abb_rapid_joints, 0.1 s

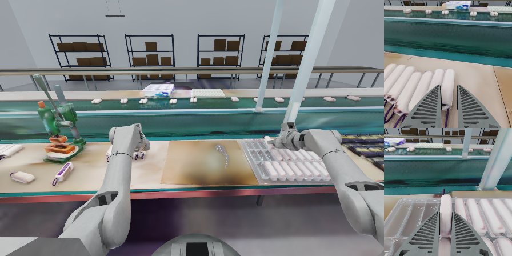R joints -52 -27 2 -64 12 -43 16, 544 -464 64, 82 -3 -56, -3 -100 0, 26. L joints 55 -5 -8 -85 3 63 9, 517 307 50, 74 17 -65, 22 -97 0, 36. Base. Camera -242 23 571, 89 -1 -46, -1 -100 0
T_ROB_R: MoveAbsJ [-51.6,-26.7,2.3,-63.7,12.1,-43.0,15.8], vmax, fine, tool0;
T_ROB_R: g_MoveTo 26.4;
T_ROB_L: MoveAbsJ [55.3,-4.8,-8.3,-84.6,2.8,62.5,9.0], vmax, fine, tool0;
T_ROB_L: g_MoveTo 35.8;
Set_base [0.0,0.0,0.0];

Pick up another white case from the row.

T_ROB_R: MoveAbsJ [-49.5,-26.9,1.1,-61.2,11.5,-43.8,16.6], vmax, fine, tool0;
T_ROB_R: g_MoveTo 21.0;
T_ROB_L: MoveAbsJ [55.3,-5.5,-8.1,-84.1,2.8,61.9,9.5], vmax, fine, tool0;
T_ROB_L: g_MoveTo 35.6;
Set_base [-0.1,0.0,0.0];
